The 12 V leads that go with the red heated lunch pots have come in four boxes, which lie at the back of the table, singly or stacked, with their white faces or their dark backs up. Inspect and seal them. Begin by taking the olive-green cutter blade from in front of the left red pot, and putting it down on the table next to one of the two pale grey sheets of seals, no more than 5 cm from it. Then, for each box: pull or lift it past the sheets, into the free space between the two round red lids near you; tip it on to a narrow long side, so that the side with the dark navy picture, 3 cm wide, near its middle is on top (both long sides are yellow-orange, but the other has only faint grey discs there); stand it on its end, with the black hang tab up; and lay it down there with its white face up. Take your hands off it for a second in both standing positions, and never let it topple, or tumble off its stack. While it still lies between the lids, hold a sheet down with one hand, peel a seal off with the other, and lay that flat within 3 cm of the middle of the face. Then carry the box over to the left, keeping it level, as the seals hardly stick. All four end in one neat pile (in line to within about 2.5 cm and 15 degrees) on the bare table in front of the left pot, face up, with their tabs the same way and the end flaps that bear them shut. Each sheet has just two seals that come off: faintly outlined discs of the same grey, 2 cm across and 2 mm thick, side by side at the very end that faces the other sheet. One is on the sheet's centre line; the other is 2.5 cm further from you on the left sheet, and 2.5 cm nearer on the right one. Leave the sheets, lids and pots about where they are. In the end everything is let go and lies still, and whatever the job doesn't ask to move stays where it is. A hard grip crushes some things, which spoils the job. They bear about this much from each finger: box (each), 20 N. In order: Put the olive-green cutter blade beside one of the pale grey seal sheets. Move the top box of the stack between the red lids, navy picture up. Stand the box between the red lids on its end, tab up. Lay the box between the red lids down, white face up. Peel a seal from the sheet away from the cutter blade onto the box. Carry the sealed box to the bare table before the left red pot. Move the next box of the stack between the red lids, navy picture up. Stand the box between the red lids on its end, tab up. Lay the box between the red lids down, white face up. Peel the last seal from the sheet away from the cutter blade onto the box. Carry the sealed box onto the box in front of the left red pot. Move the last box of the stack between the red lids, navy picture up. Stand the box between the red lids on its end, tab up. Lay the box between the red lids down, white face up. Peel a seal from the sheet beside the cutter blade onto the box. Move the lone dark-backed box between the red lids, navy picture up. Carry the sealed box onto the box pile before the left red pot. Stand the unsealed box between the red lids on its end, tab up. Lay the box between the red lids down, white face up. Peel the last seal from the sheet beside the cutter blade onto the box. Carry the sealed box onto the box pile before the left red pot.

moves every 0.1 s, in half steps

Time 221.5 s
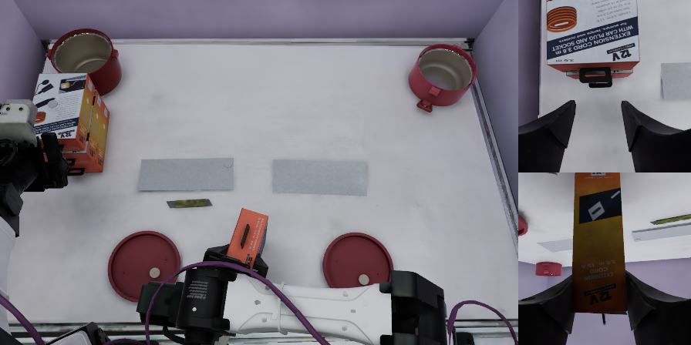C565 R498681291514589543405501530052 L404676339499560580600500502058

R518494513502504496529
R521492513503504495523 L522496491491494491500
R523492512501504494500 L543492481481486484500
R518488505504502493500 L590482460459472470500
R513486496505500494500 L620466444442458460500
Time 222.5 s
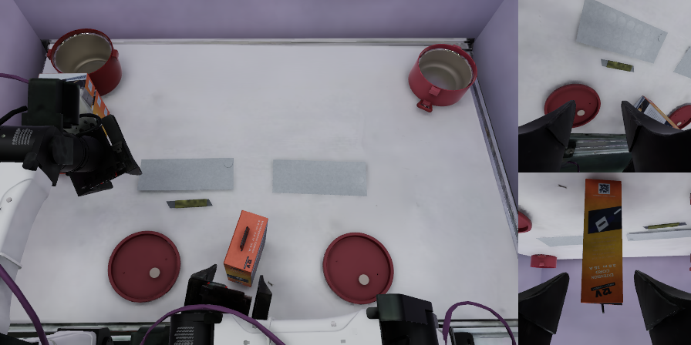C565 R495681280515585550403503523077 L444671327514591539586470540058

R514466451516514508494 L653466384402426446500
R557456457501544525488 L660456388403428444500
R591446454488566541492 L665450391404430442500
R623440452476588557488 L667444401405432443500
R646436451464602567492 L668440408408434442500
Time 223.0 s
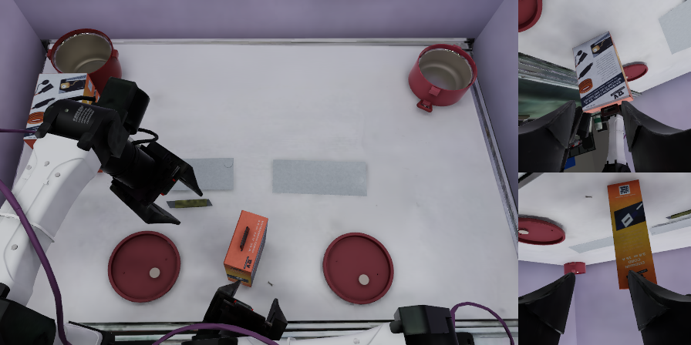C565 R503678274515587546410493543063 L472669312536593501558477578058

R649442468459610573488 L647446422421442451500
R641458486455614576491 L624460433430452460500
R631476515453616575488 L594480451451466473500
R620484529451614574491 L575488466471476483500
R604490551453608575491 L547486479486484488500
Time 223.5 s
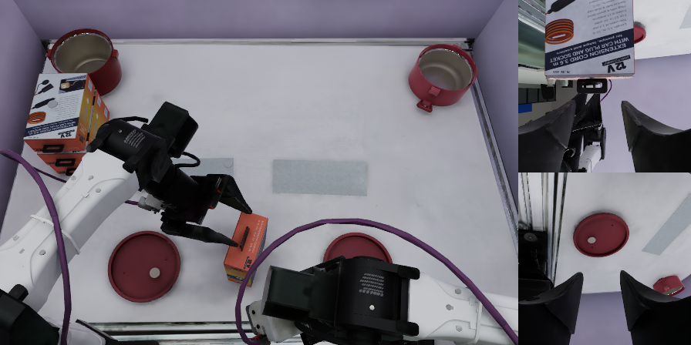C565 R538668278493598517474482595043 L497667300556580481533499594058

R592490567454600573495 L523482485493490492500
R560494559462574562500 L507478490496492496500
R531496549470548550500 L500478487497496496500
R494500521483514534500 L496480485
R477500506490498524500 L495480484
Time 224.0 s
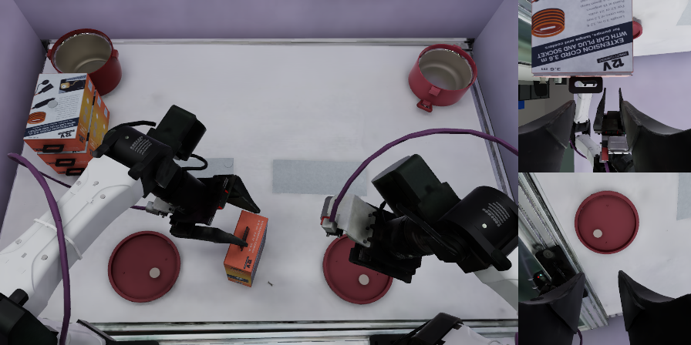C565 R554667290471595509528499596039 L500666300559579482530499595058

R470498496496490516500 L495482484
R474496498498492513500 L496490487
R479498501499494511500 L496498491
R481498502500494509500 L498502495
R486498502499496506500 L499504497
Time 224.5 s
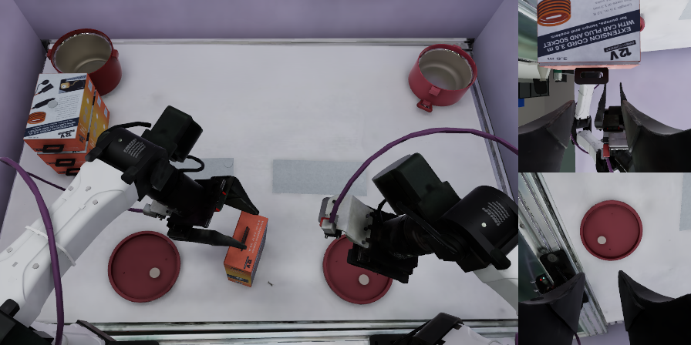C565 R552667289466594507524502597039 L499664299560578482530499596058

R490498502
R496500500
hold
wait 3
L502508496
L506514492
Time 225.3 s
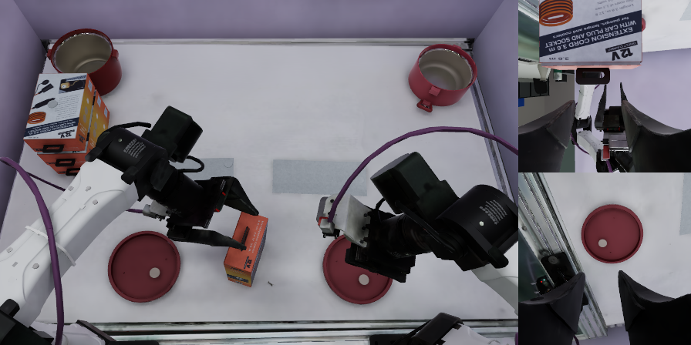C565 R551667289464593506523503597039 L499664298560578481530500596058

L510524485
L513528484501500498500
L512518490504500496500
L512510499507498495500
L512504504510498494500
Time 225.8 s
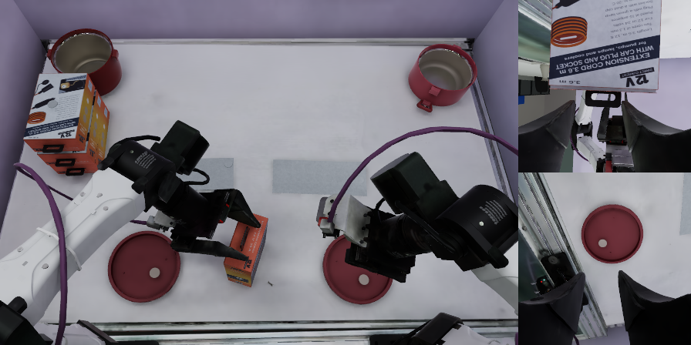C565 R551667289464593506523503597039 L500670295558578478530504595058

L513506502510500494500
L511504501509500496500
L510504503507500495500
L512504504507500495500
L510504503506500496500
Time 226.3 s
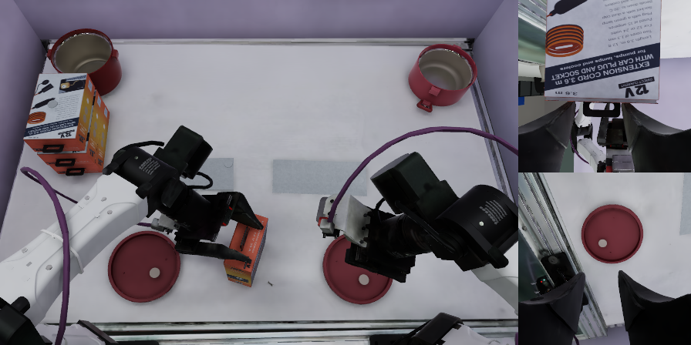C565 R551667289464593506523503597039 L501672295559578479530503595058

L508502502506500496500
L508500502506500496500
L505498503506500496500
L504496502
L504496502505500498495
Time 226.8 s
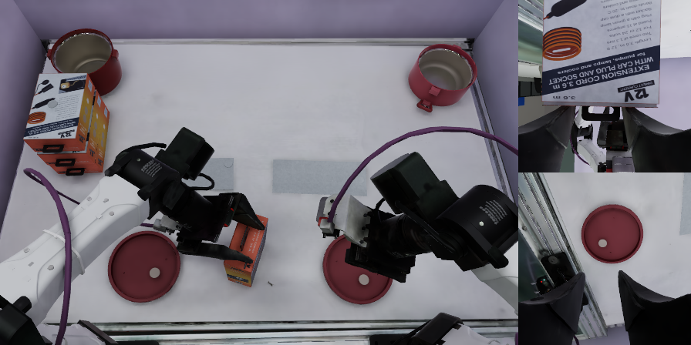C565 R551667289464593506523503597039 L502673295559578480530502595058

L504496502505500498495
L504496500505500498495
L502496501
L500496500503498499494
L499500502502498501494
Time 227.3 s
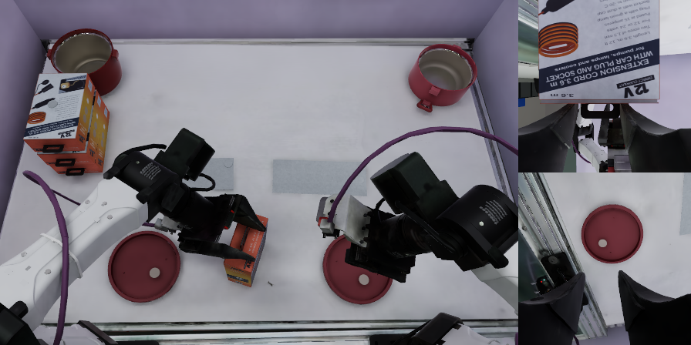C565 R551667289464593506523503597039 L503672295561577481530500595050

L499502502499498502488
L499504502499500502488
L499504502499500502488
L497504501499500502493
L497504501499500502493
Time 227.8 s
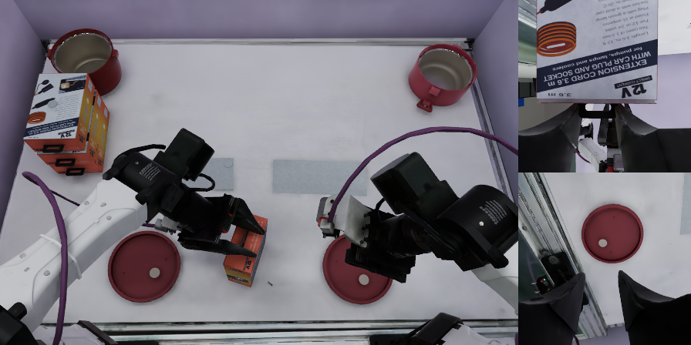C565 R551667289465593506523503597039 L503672295561577482529500596039

L497504501499500502494
L499504502499500502504
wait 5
L500490500
L499476502
L503464495510508507500
L507452490520514510500
L517450479540530518500
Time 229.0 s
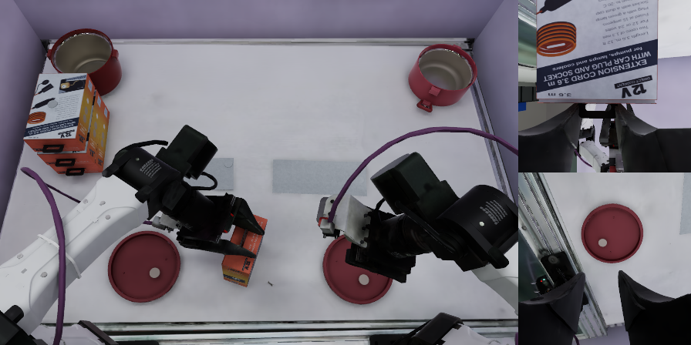C565 R551667289465593506524502597039 L503669294556581482533498595039

L519456467554542527500
L514472460567550536500
L506488461573554541500
L494512468579554544500
L487524478583554544500
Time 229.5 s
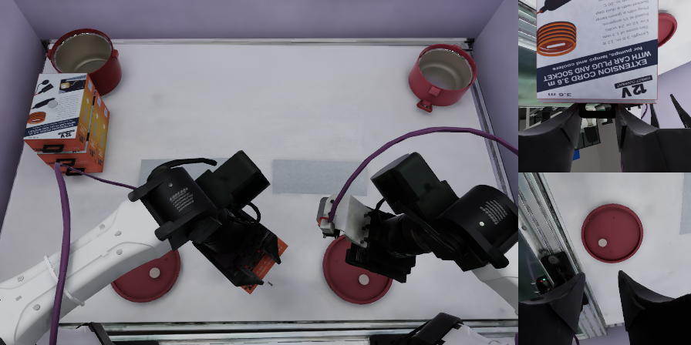C565 R551667289465593506523502597039 L507668283533594498566479572039

L480538490587554544500
L476546499591554542500
L469566509591554542500
L467574517592556540500
L469582531594556536500
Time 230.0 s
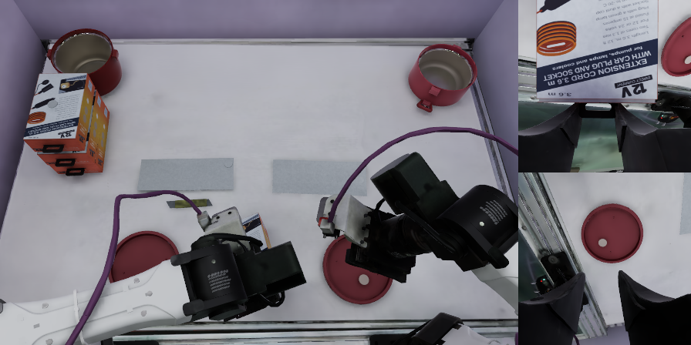C565 R551667289465593506523502597039 L501683276510594532594481529039

L475584541594558532500
L479582550592554526500
L487574556588552522500
L503552555573540510500
L514536552557528502500
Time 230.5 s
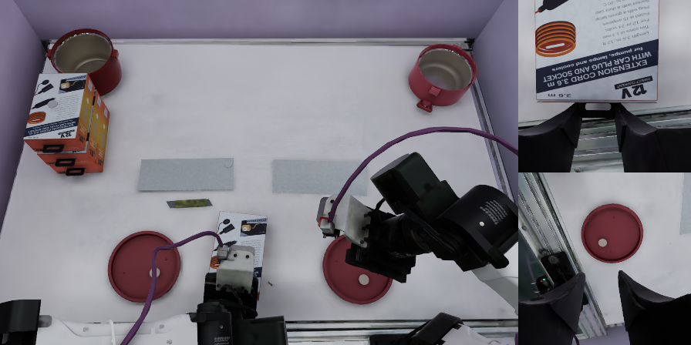C565 R551667289465593506523502597039 L492703278506578562600499490039

L525520544541516494500
L526516533530508493500
L523512525522504491500
L519512521517502493500
L513508518514502494500
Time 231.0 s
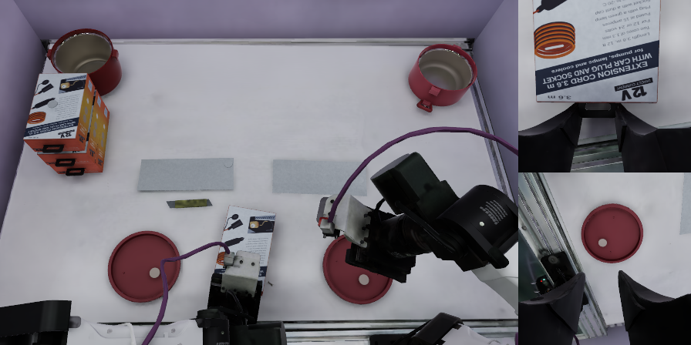C565 R551667289465593506523502597039 L495709282511570571599501484039

L511502514513500496500
L509496513512500495500
L504494513511500496500
L503494513511500496520
L503494513510500498520
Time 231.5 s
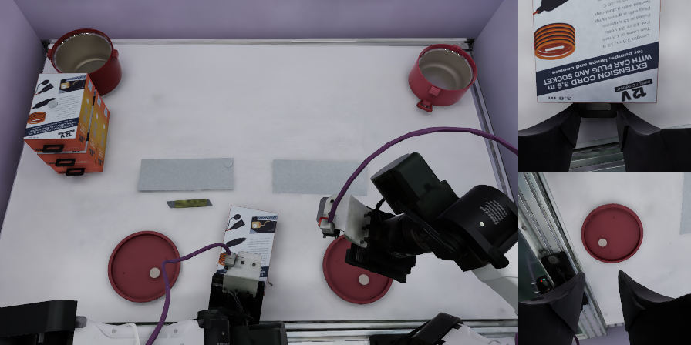C565 R551667289465593506523502597039 L496710282513569571599499483049

L501494512510500498517
L502494510509500500500
L499488506507500499500
L499482502
L498452495
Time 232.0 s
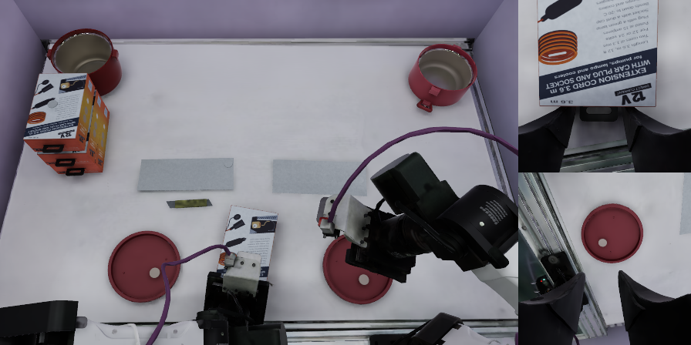C565 R551667289465593506524502597039 L496709283513566574599500483058

L496422487
L483398507502506496494
L475382532504510493494
L446396580505522494488
L422418615507532499489
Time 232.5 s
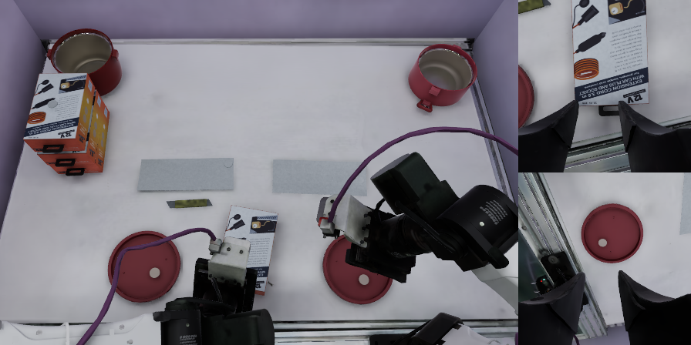C565 R551667289465593506524502597039 L489692290518563576598496480048

L412450635507544504488
L429464632507560504489
R497500505502502501500 L462472633507574499488
R495502511 L483474635509584496489
R480512535501512503500 L502482638513590491488
